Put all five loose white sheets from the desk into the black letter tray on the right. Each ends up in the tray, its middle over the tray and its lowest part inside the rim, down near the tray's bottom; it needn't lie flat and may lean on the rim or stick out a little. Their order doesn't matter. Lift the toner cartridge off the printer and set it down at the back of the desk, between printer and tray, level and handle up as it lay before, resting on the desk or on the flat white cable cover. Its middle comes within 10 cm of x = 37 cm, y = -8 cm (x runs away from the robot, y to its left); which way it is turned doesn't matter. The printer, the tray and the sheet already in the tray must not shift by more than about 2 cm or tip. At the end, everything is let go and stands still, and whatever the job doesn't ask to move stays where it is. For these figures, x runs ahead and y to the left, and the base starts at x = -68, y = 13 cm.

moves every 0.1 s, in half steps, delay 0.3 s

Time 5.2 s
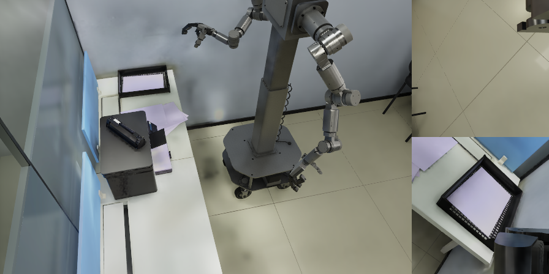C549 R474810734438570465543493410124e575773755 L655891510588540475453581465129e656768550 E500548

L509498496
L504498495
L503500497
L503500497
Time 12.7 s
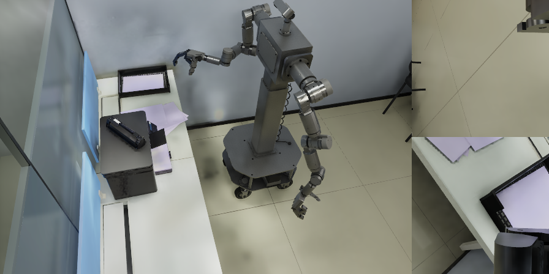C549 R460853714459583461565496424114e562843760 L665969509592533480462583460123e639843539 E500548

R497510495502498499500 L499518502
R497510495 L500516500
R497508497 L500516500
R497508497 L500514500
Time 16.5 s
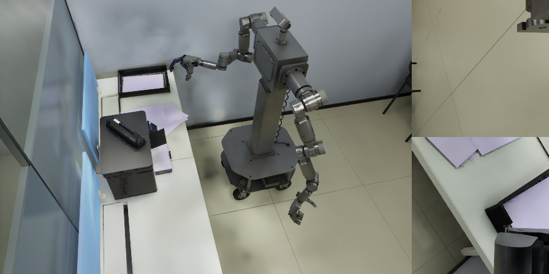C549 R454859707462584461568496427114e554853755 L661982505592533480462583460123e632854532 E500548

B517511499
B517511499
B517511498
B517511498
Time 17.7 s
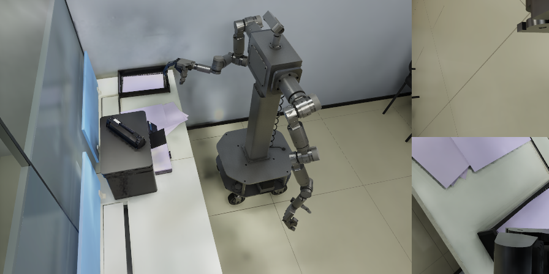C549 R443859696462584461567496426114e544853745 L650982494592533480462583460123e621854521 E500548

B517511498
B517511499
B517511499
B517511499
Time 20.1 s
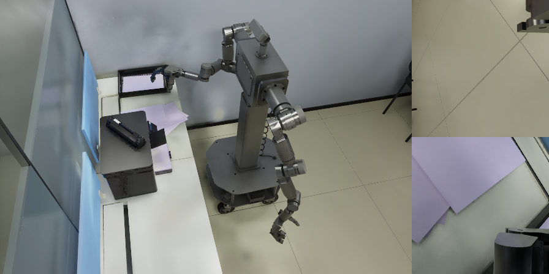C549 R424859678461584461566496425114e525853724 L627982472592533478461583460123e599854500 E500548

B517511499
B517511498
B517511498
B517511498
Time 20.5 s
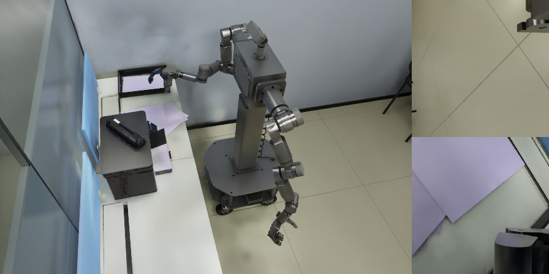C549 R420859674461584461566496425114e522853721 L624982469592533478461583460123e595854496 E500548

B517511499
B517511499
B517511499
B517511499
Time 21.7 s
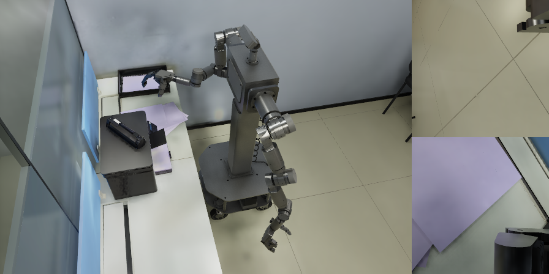C549 R410859665461584462566496425114e512853711 L612982458592533478461583461123e584854485 E500548

B517511499
B517511499
B517511498
B517511498
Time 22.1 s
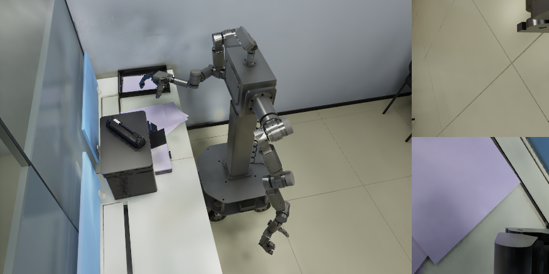C549 R407859662461584462566496425114e509853708 L609982454592533478461583461123e580854482 E500548

B517511499
B517511499
B517511499
B517511499
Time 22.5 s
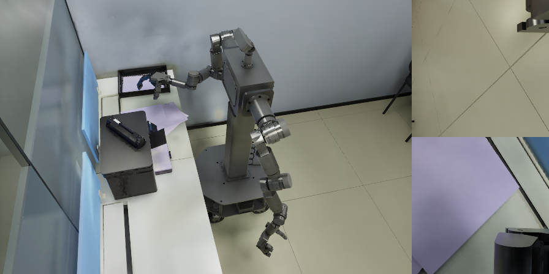C549 R404859659461584462565496424114e505853704 L605982451592533477461583461123e576854478 E500548

B517511499
B517511498
B517511498
B517511499
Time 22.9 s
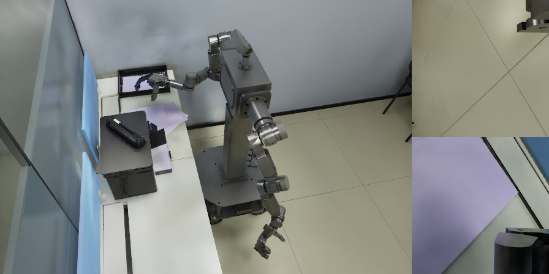C549 R401859656461584462565496424114e503853701 L602982448592533477461583461123e573854475 E500548

B517511499
B517511499
B517511499
B517511499
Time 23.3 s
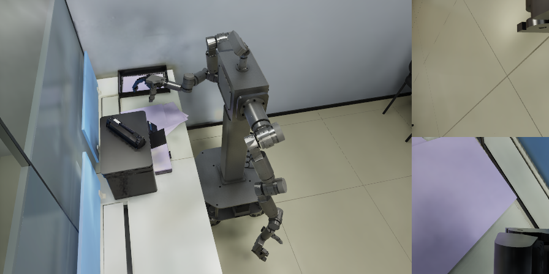C549 R397859653461584462565496424114e499853698 L597982444592533477461583461123e569854472 E500548

B517511498
B513508499
B509506499
B505503499
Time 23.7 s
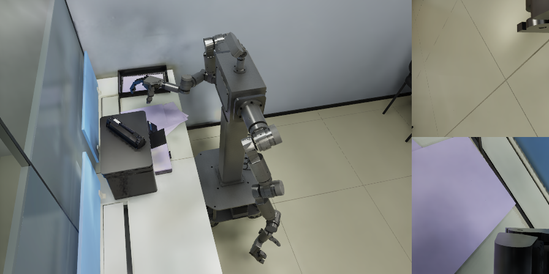C549 R394859649461584462565496424114e496853695 L594982440592533477460583461123e566854468 E500548

hold
hold
hold
hold
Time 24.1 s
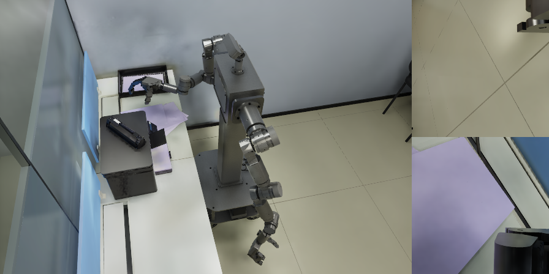C549 R392859648461584462565496424114e494853693 L592982439592533477460583461123e563854467 E500548

R498496502e498500500
R488484499501498506500e498500498
R476468499501498513500e497500493
R466454498502498519500e496500489
R460440497503496523500e497502485
R456428496504494528500e496502483
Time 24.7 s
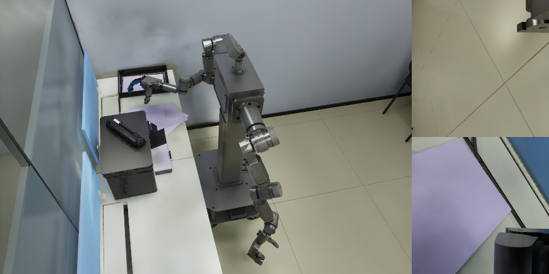C549 R390856648458582462566499425114e494853692 L592982439592533477460583461123e563854467 E500548

R452420495506492530500e495500478
R452420493510492529500e493500476
R455422490514490530500e494500474
R458428486517488526500e494500472
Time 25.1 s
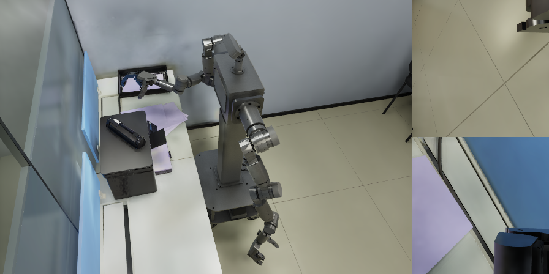C549 R380841647444573462568514428114e493853689 L592982439592533477460583461123e563854467 E500548

R462440485521488523500e494498470
R463454481523486517500e495498468
R464476479526486510500e495496466
R466498480528484504500e496496464
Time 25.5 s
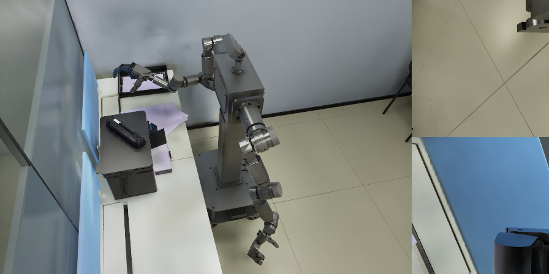C549 R371826645433565465568536437114e492853683 L591982439592533477460583461123e563854467 E500548

R468522480528484496500e496494462
R469546483529486488500e496494462
R474568486527486479500e496492462
R481588492527486473500e496492462
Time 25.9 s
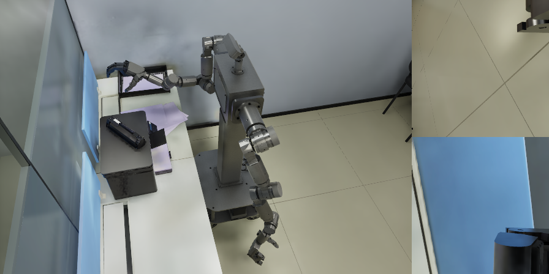C549 R364825640435569470574549453114e491852676 L591982439592533477460583461123e563854467 E500548

R489602495522488468500e496490464
R497614503521492462500e496490464
R511620505517492459500e498488465
R523622509516492458500e497490469
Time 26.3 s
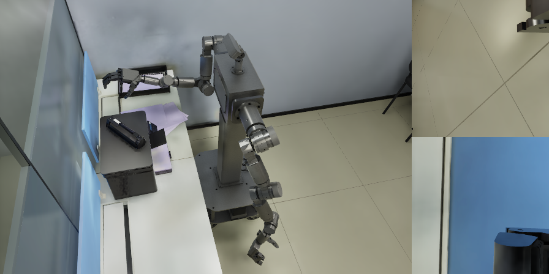C549 R360842638452585478586541470114e490850668 L591982439592533477460583461123e563854467 E500548

R534620506508492455500e498488471
R542612505506496456500e498490471
R547602509507498461500e500490473
R550590507504498462500e499490477
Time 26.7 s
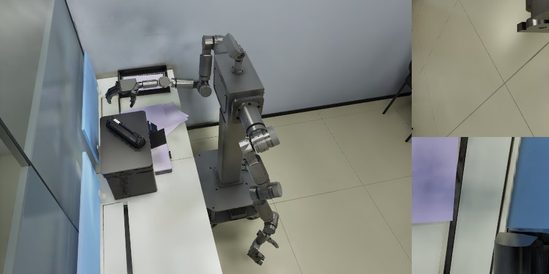C549 R364867639482597485597514479114e490848661 L591982439592533477460583461123e563854467 E500548

R546572504503498468500e498492481
R540556503503498476500e499494485
R531540501500500482500e500496490
R518522500501500488500e499498494
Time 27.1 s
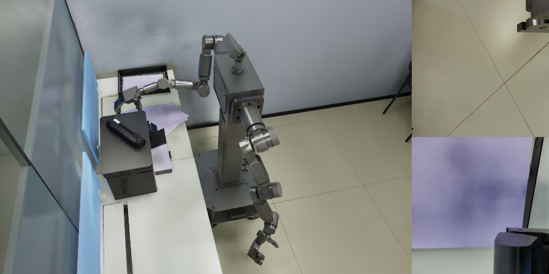C549 R372885641507599488598491480114e490846657 L591982439592533477460583461123e563854466 E500548

R506508501e498498498
hold
hold
hold
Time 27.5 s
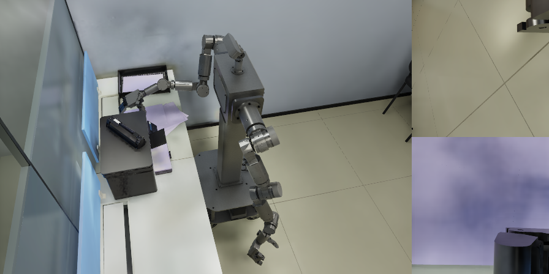C549 R378892641519598489596479480114e490845655 L591982439592533477460583461123e563854466 E500548

hold
R500504500
R500506500
R500506500
R500504500
R500506500
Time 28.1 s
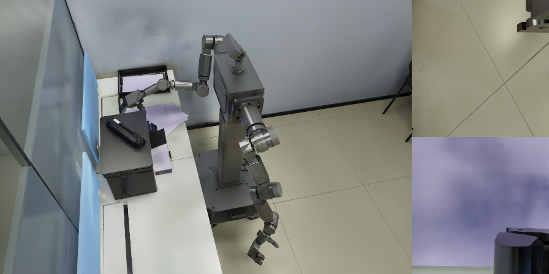C549 R378892641519598489596479481114e489845655 L591982439592533477460583461123e563854466 E500548

R500506500
R500506500
R500506500
R500506500
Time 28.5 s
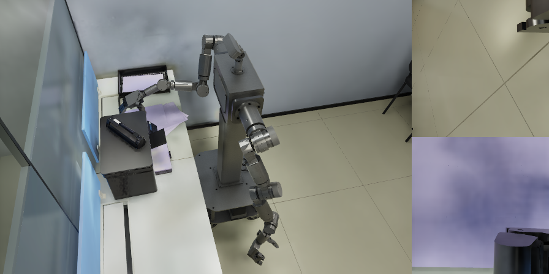C549 R378893641519598489596479480114e489845655 L591982439592533477460583461123e563854466 E500548

R500506502
R500506502
R500506500
R500506500
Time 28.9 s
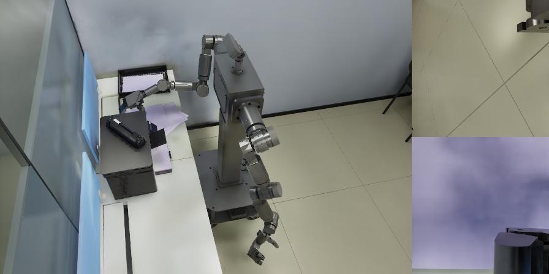C549 R378894641519598489596479480114e489845655 L591982439592533477460583461123e563854466 E500548

R500506500
R500506500
R500506500
R500504502
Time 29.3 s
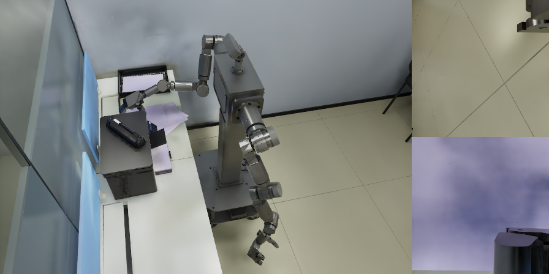C549 R378895641519598489596479480114e489845656 L591982439592533477460583461123e563854466 E500548

R500504502
R500506500
R500506500
R500506500
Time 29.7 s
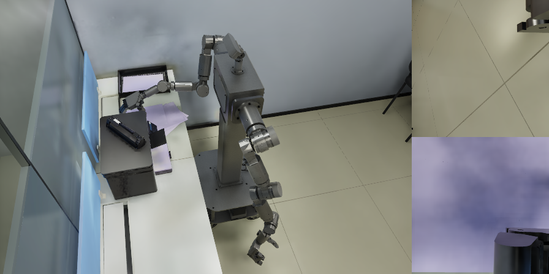C549 R378896641519598489596479480114e489846656 L591982439592533477460583461123e563854466 E500548

R500506500
R500506500
R500506502
R500506502
